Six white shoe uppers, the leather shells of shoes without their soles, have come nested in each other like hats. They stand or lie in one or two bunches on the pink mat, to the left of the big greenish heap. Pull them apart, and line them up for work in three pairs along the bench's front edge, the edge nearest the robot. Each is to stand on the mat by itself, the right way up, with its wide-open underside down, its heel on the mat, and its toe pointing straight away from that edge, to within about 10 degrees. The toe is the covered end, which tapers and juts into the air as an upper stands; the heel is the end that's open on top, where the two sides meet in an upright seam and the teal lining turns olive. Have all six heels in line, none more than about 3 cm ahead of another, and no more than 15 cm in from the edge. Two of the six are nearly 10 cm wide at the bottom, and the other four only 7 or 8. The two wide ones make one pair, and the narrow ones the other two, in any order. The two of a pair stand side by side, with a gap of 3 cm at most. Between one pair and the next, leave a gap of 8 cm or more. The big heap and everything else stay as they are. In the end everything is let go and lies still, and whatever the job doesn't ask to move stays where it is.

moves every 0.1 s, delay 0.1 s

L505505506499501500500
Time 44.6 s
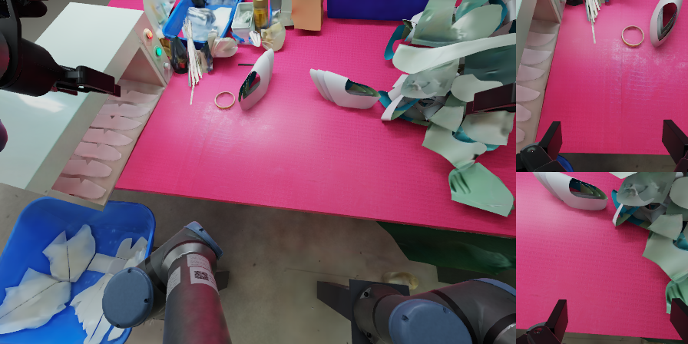C567 R595587311504589546600499494087 L414587330506588547599498489087

L510510512
L520520523498504501489
L525526530497505501489
L534534540495507501480
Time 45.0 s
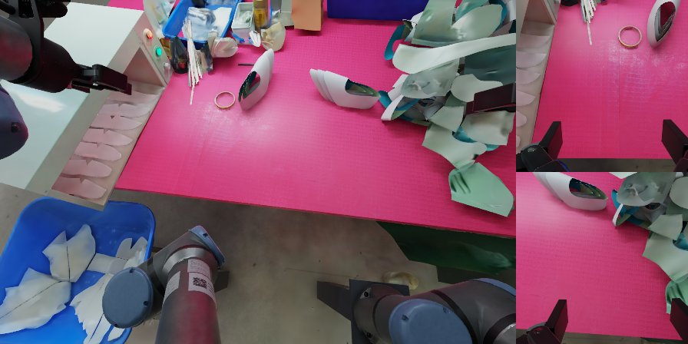C567 R595587311504589546600499494087 L419591336507589545599499487082

L537538545495506501490
L541541548495507501481
L540542547495507501490
L540541548494507501481
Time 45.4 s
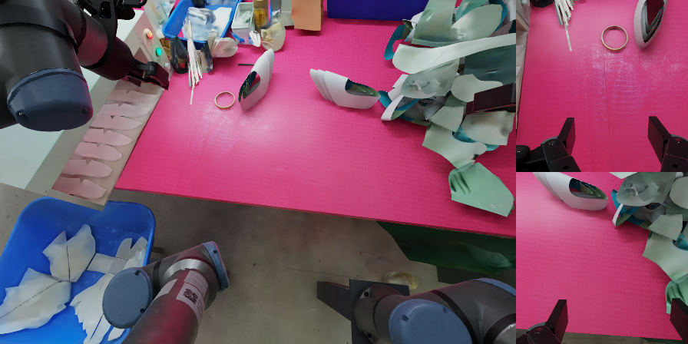C567 R595587311504589546600499494087 L432605352510592539598499478062

L540540548495507502491
L541540549495507502491
L540540548495508502500
L540540548495508502500
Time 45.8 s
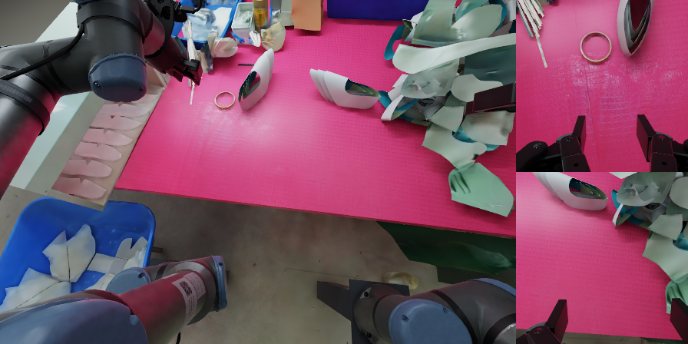C567 R595587311504589546600499494087 L447620370511594532595499469048

L540540548496508502500
L541541548496507503500
L540541548495507503500
L535535542496506502500
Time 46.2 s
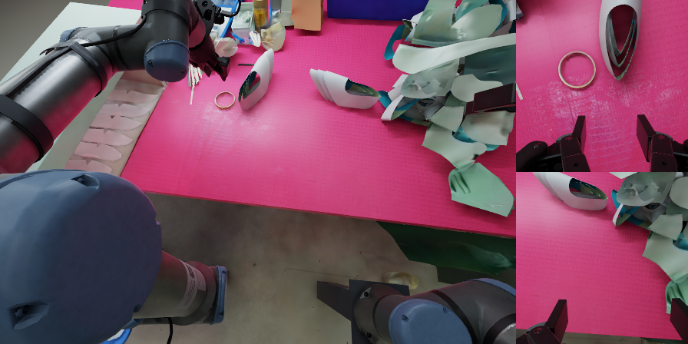C567 R595587311504589546600499494087 L462635387511596525592500460048

L530530536496505501500
L520521524498504501500
L515515517498503501500
L506507507
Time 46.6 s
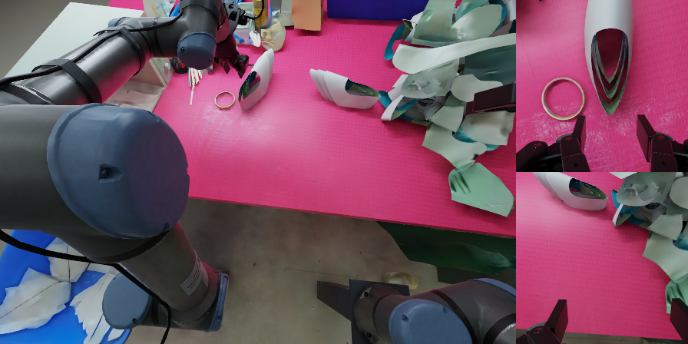C567 R595587311504589546600499494087 L472645400511597520589500454048

L503503504
hold
hold
L499510498496500502500
L499520497493500504500
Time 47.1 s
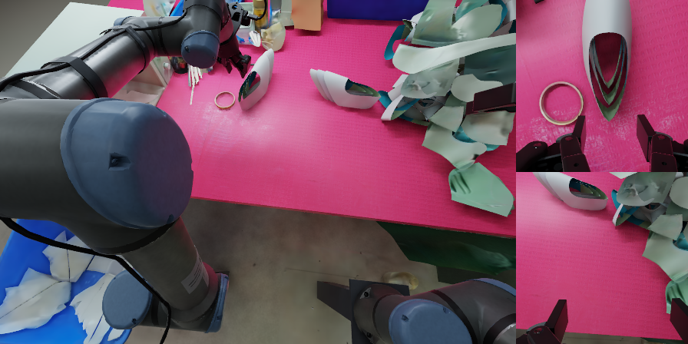C567 R595587311504589546600499494087 L473646401510598519589500454048

L498540494487499507500
L498552492483499509500
L497561491481499509500
L498560491482500509500
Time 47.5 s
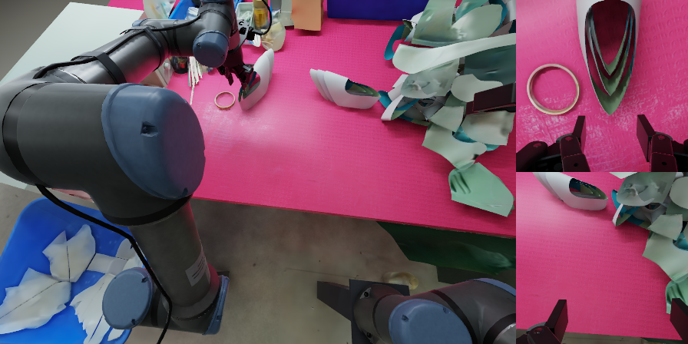C567 R595587311504589546600499494087 L472663398500600500589500455048

L498550493489500505500
L499539495495500503500
L499527497
L499523498
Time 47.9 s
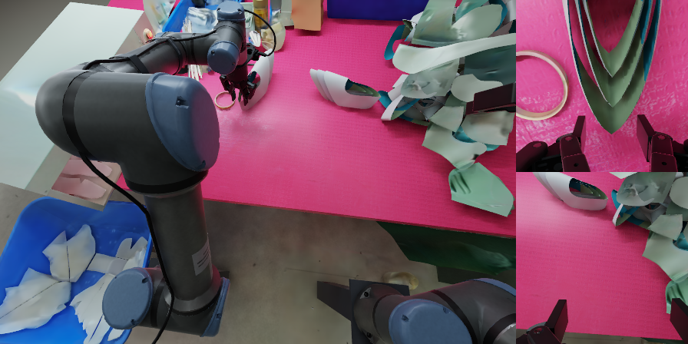C567 R595587311504589546600499494087 L471679396495599490589500455048

L499512499
L500506499
hold
hold
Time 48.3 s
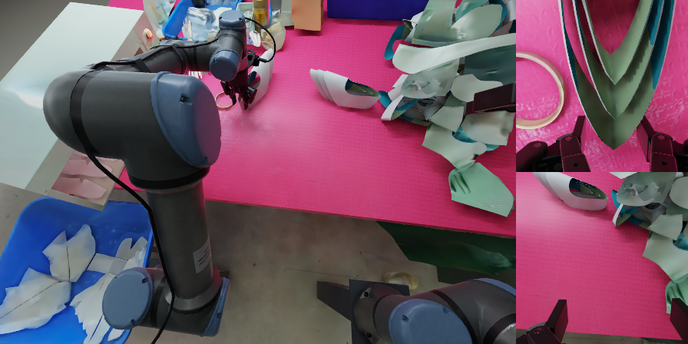C567 R595587311504589546600499494087 L471682396495599490589500455048

hold
L500501500
L500501500500500500460
L500501500500500500460
L500500501500500500460
L500500500500500500470
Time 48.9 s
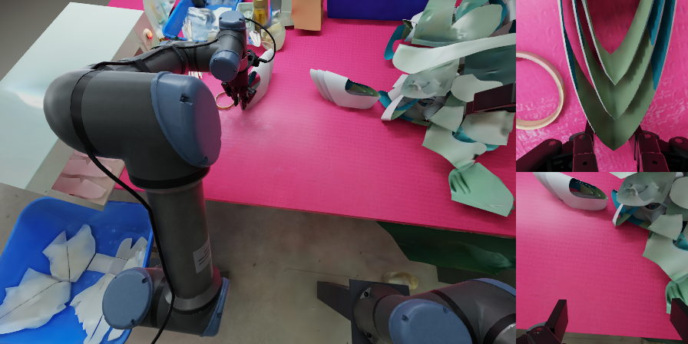C567 R595587311504589546600499494087 L471682396495599490589500455029

L500500500500500500473
L500500500500500500473
L500499500500500500473
hold
L498491498
L497483496
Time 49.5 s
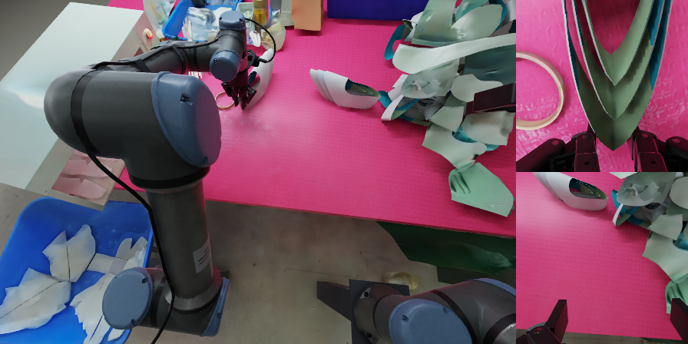C567 R595587311504589546600499494087 L471682396495599490589500455027

L496473494
L495469493501501499490
L494459490
L493451488
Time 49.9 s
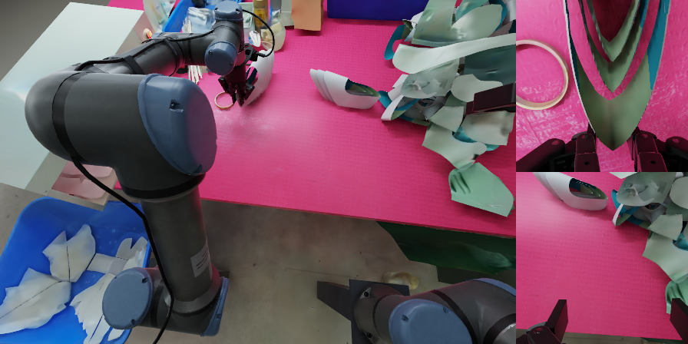C567 R595587311504589546600499494087 L469673393495599490589499454027

L493447487
L493448489
L495461492
L497472495
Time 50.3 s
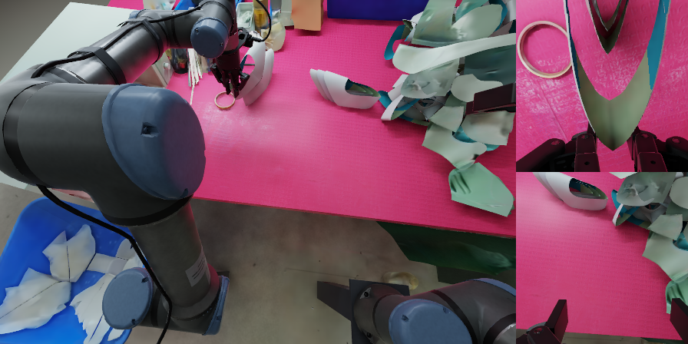C567 R595587311504589546600499494087 L467654388496599490589499454027

L498487498
L499493500
L499498501
L500498501
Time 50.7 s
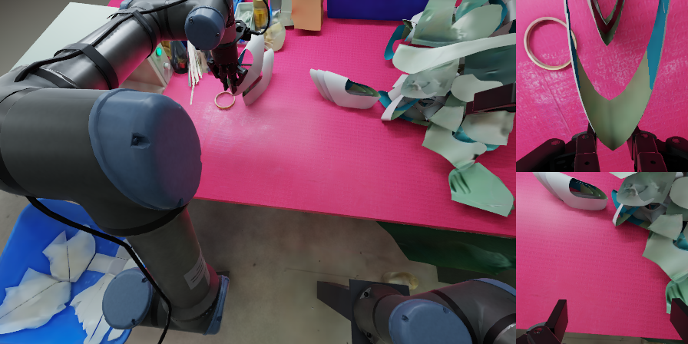C567 R595587311504589546600499494087 L467651388496599490589499454027

L500498501
hold
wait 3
L502502492499499500490
L505504484499498500490
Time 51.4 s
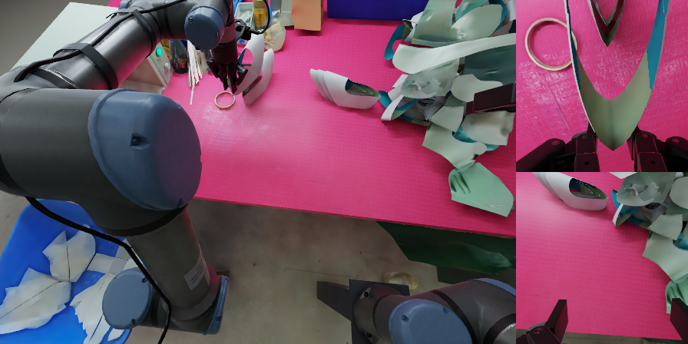C567 R595587311504589546600499494087 L467651388496599490589499454027

L510508467499495501490
L515511457499494501490
L519515443498492501490
L521516437498492501490
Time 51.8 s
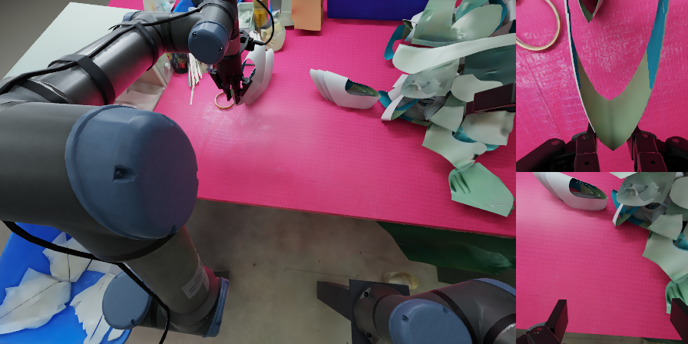C567 R595587311504589546600499494087 L470653376495599489591500459027

L522517431498491501490
L522517430498491501490
L522517431498490501490
L522517432498491501490
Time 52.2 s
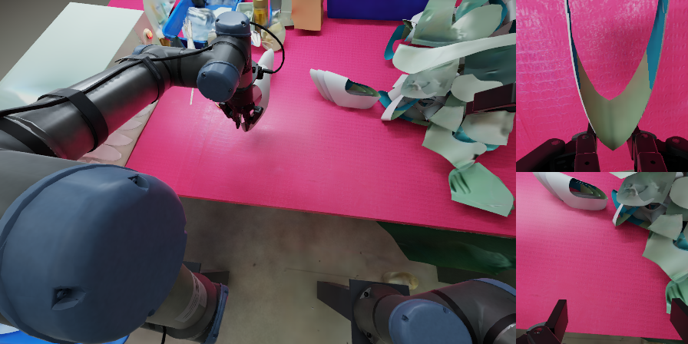C567 R595587311504589546600499494087 L478659351496599486595500470027

L522517432498491500490
L522518431497491500490
L521519436498491500490
L519521441498492501490
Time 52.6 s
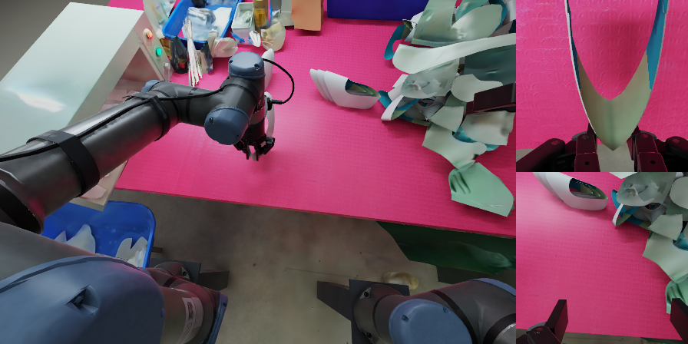C567 R595587311504589546600499494087 L486665327497598483598500481027

L512526464499495501490
L506531482
L501528497
L500522497
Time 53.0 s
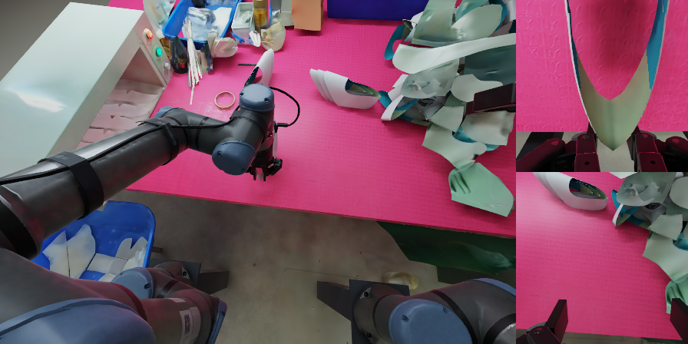C567 R595587311504589546600499494087 L490676315497598482599500487027

L500516499
L500515498
L499510498
L499505498
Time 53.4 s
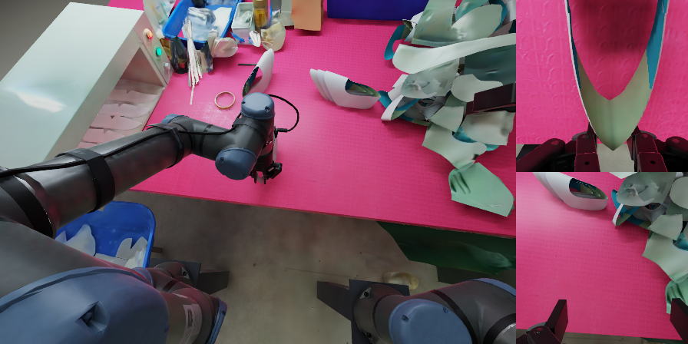C567 R595587311504589546600499494087 L490680315497598482599500487026

L500502499499500500522
L500502499499500500522
L500502499499500500522
L500502498500500500514
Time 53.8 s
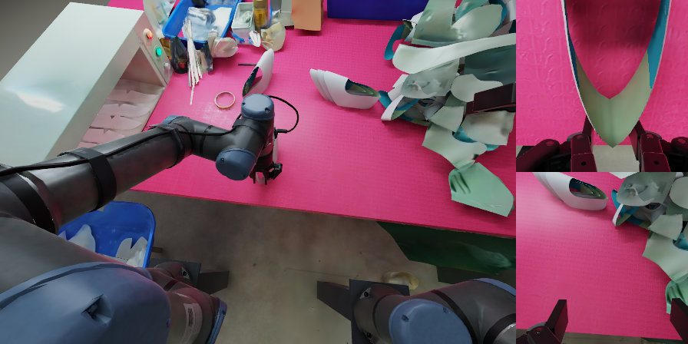C567 R595587311504589546600499494087 L490681315497598482599500487047

L500502498
hold
hold
hold
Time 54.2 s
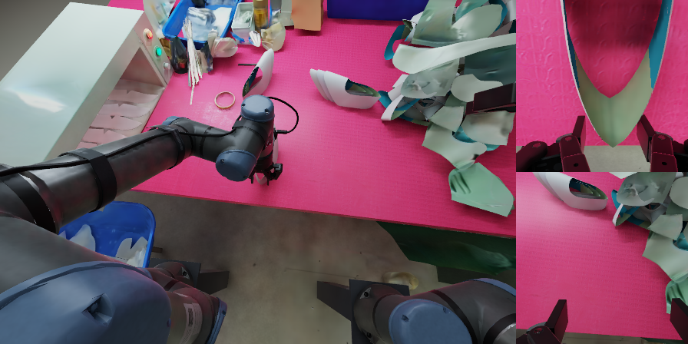C567 R595587311504589546600499494087 L490681314497598482599500487048

L500490500
L500481500
L500460502
L500449503
L498439520502502499500
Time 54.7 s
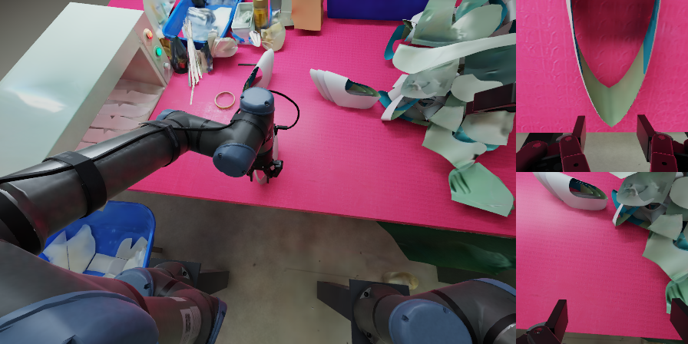C567 R595587311504589546600499494087 L490672314497598481599500487048

L495440535504504499500
L491454557507506498500
L489469567509507498500
L488482576510508498500
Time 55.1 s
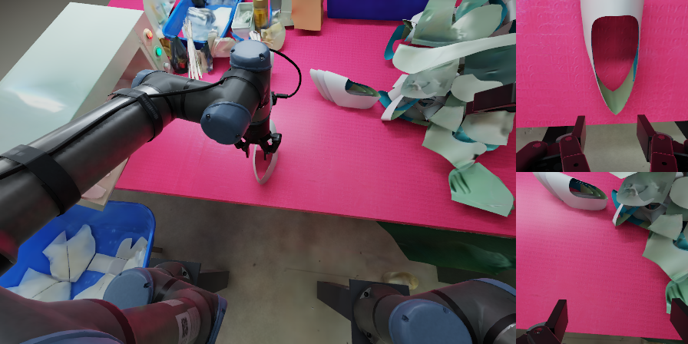C567 R595587311504589546600499494087 L488653328498599487598500482048

L488485577510508498500
L488488577510508498500
L488490577510508497500
L488493577510509497500
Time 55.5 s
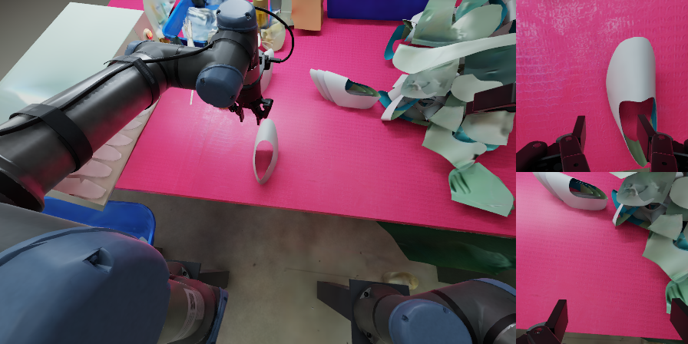C567 R595587311504589546600499494087 L484647356500600500596500472048

L488495578509509496500
L489499577509508496500
L489499577509508496500
L490501567508507497500
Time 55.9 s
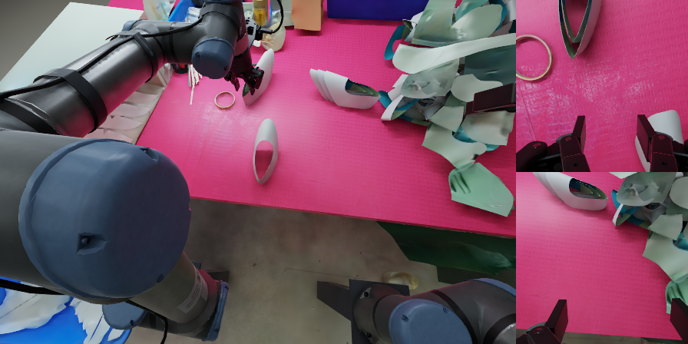C567 R595587311504589546600499494087 L480646385506599511592499462048

L490500560507507497500
L494501541505504498500
L495501529503503499500
L498501512
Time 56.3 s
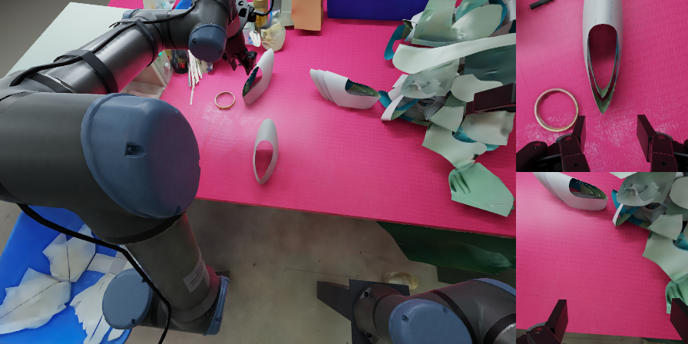C567 R595587311504589546600499494087 L477646404510598519589500455048

L498500506
hold
hold
L499510499497500501500
L498520497494500503500
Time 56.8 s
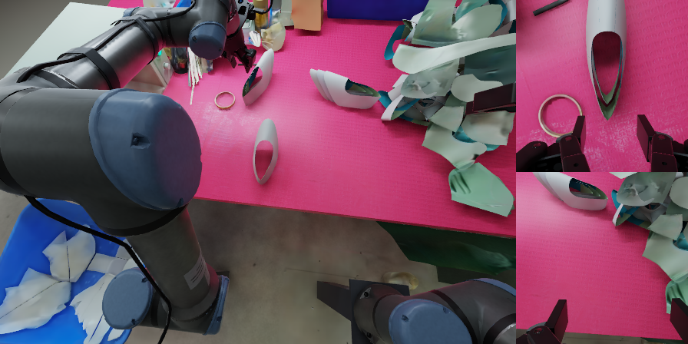C567 R595587311504589546600499494087 L476646406510598519589500454048

L497540495487500507500
L496552492482500509500
L496561492480500510500
L496561491482500509500
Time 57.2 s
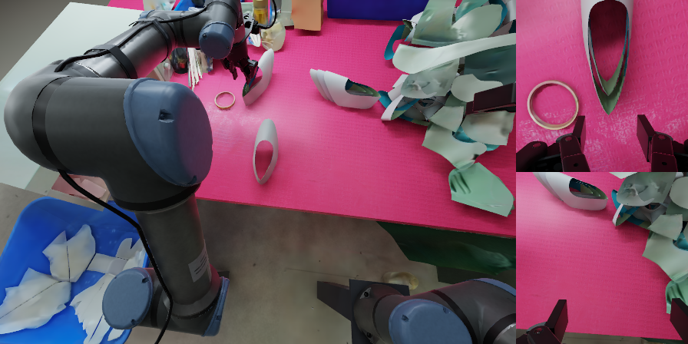C567 R595587311504589546600499494087 L475663404500600499589499454048

L497550494489500506500
L498539495496500502500
L499527497
L499523497
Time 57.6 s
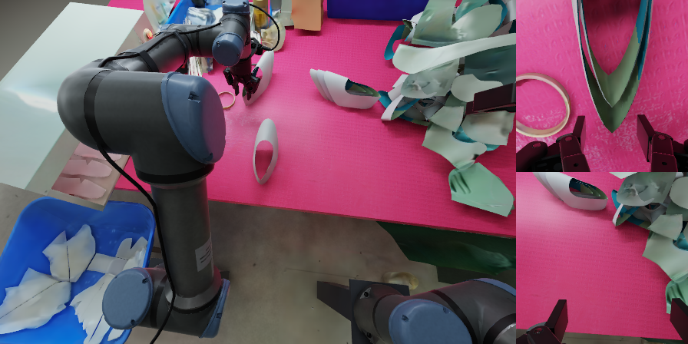C567 R595587311504589546600499494087 L474677402496599490589499454048

L498513499
L499506499
hold
hold
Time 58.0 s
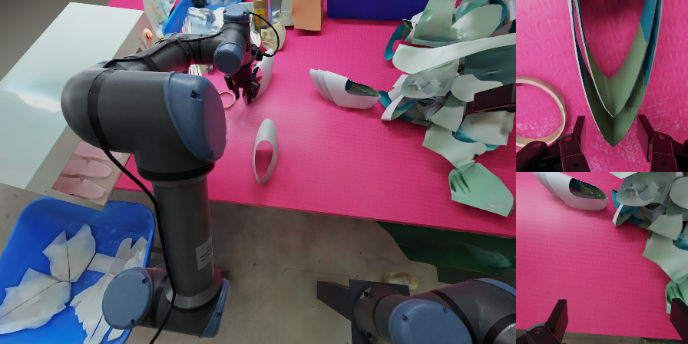C567 R595587311504589546600499494087 L474682402496599490589499454048

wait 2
L499501500
hold
L499501500500500500460
L499500500500500500460
L499500500500500500460
L500500500500500500470
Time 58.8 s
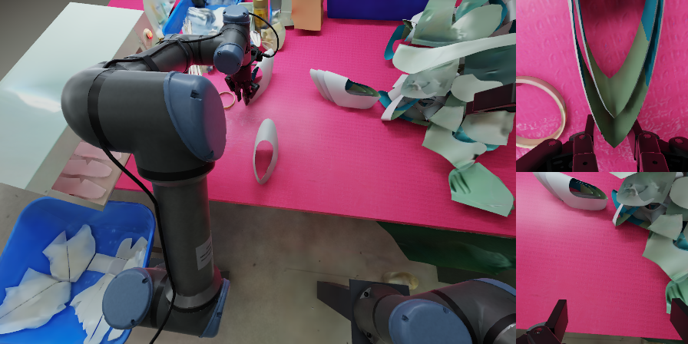C567 R595587311504589546600499494087 L474682401496599490589499454026

L500500500500500500479
L500500500500500500479
L499492498499500500479
L499483497
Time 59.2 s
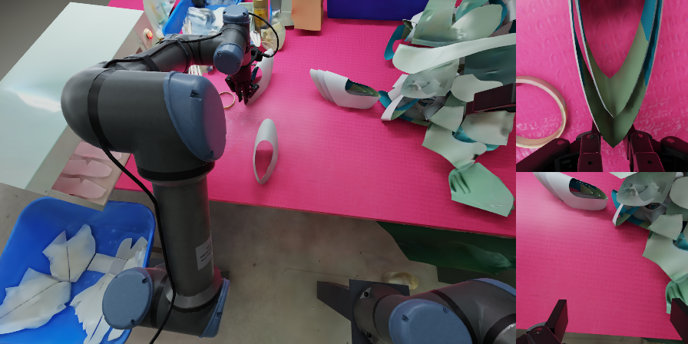C567 R595587311504589546600499494087 L474682401496599490589499454020

L498472495
L497466495500500501490
L495457492
L494449490
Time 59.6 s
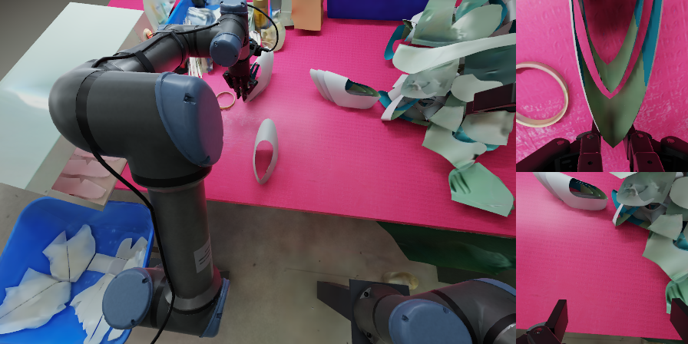C567 R595587311504589546600499494087 L473673399495599488589499454020

L494446489
L494448489
L495461492
L497471495
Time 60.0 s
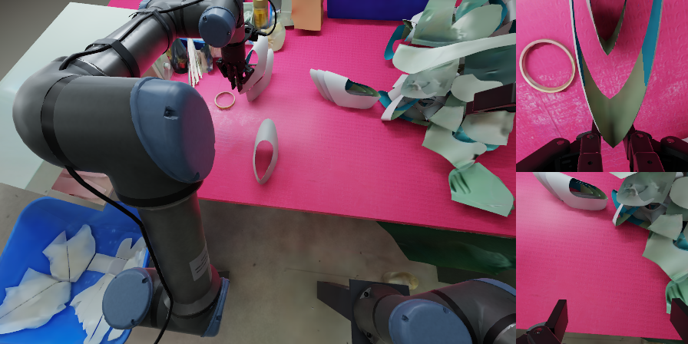C567 R595587311504589546600499494087 L470654394495599488589499454020

L498486498
L499492500
L500497501
L500498501
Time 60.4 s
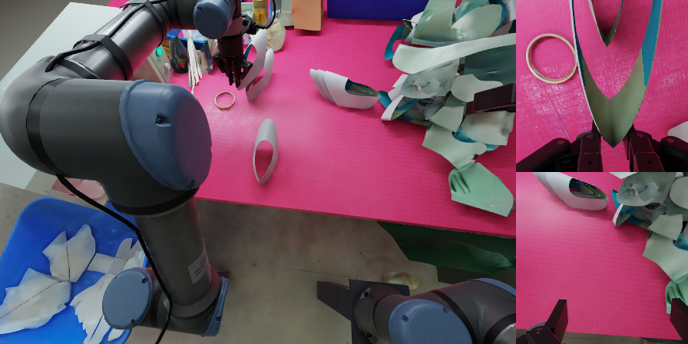C567 R595587311504589546600499494087 L470651394495599488589499454020

L500498500
L500498500
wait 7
L495502494
L491503487500499500490
L481507474500497500490
L475509465500495500490
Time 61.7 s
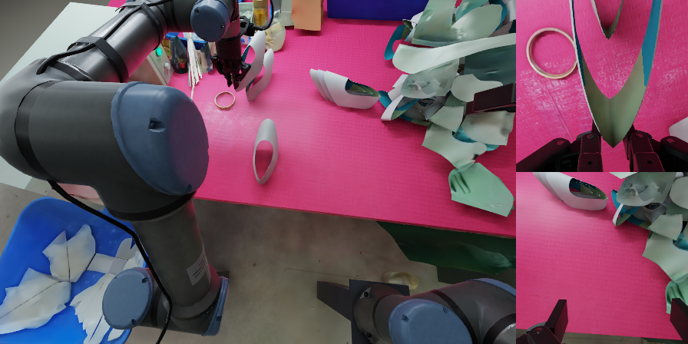C567 R595587311504589546600499494087 L468651391495599488589499455020

L467513454499493500490
L463514449499492500490
L460516444499492500490
L460515444499492501490
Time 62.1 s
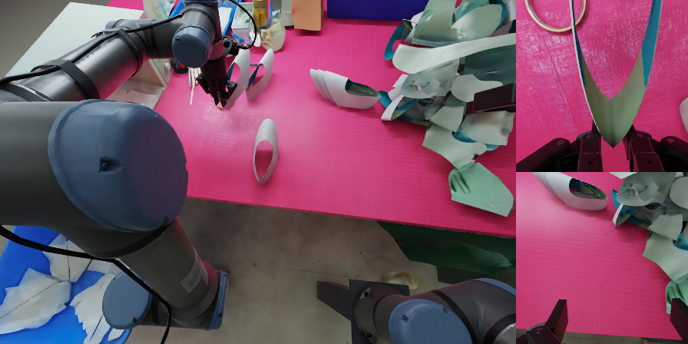C567 R595587311504589546600499494087 L456656374496599487593499462020

L460515443499492501490
L459515444499492501490
L459516443499492500490
L460516444499492500490
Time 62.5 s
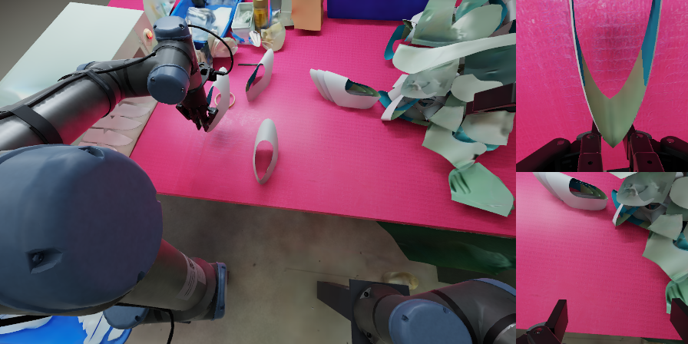C567 R595587311504589546600499494087 L441661354496599486596500472020

L460515444499492500490
L460515444499492500490
L464518450499493500490
L468521455499494500490
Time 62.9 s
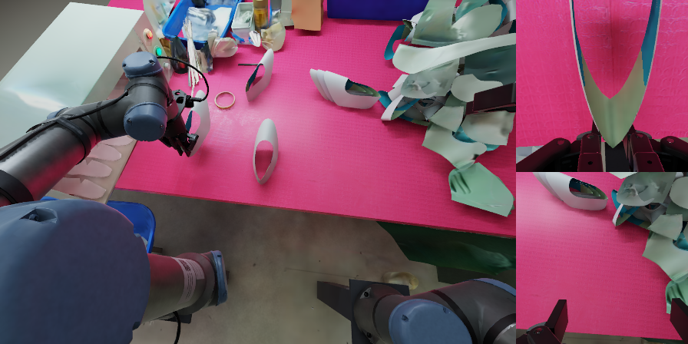C567 R595587311504589546600499494087 L425667331498599484599499483020

L481526474500497500490
L492528488
L500525499
L501520499
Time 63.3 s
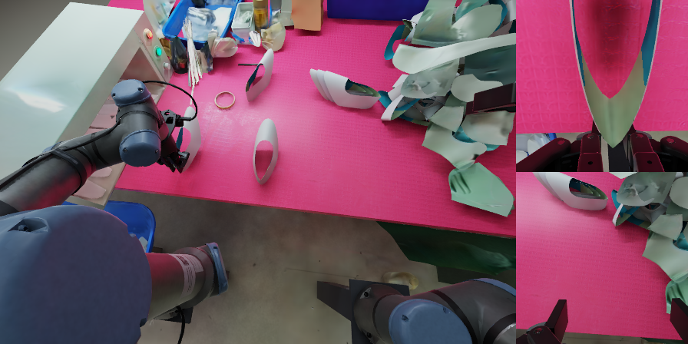C567 R595587311504589546600499494087 L420675324498599484599500485020

L501516499
L501515499
L501510499
L501505499
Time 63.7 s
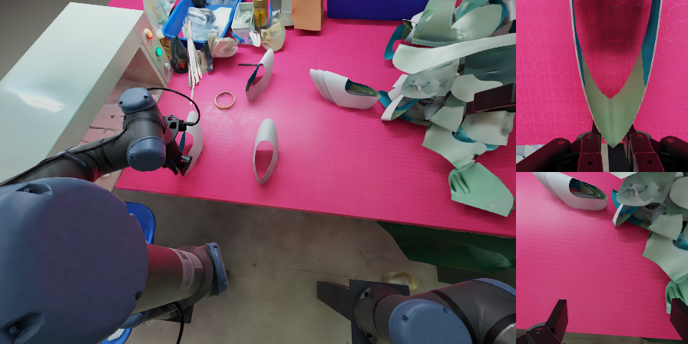C567 R595587311504589546600499494087 L420680324498599484599500485020

L501502499499500500528
L501502499499499500528
L500502499499499500528
L500501499500500500519
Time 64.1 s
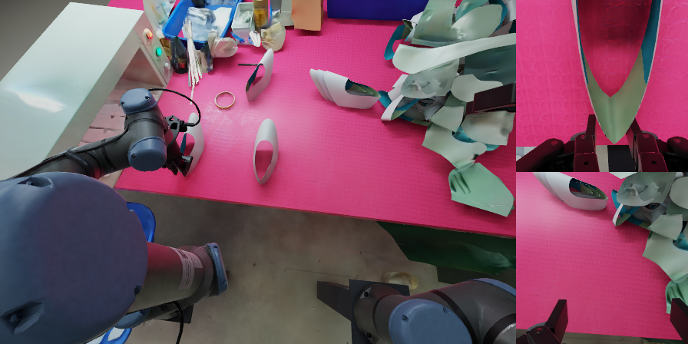C567 R595587311504589546600499494087 L420681324498599484599500486035

L500501499500500500507
hold
hold
hold
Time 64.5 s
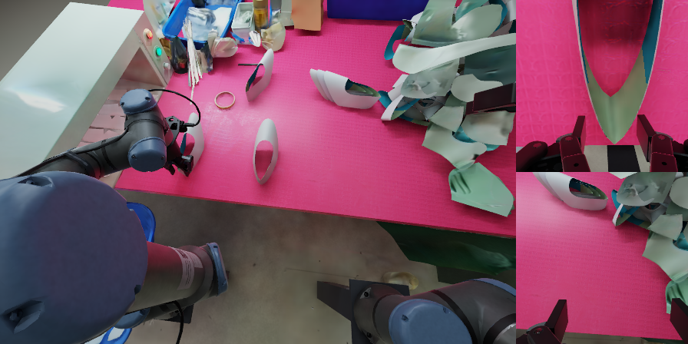C567 R595587311504589546600499494087 L420681324498599484599500486048

L500491500
L500481500
L500461502
L501449502
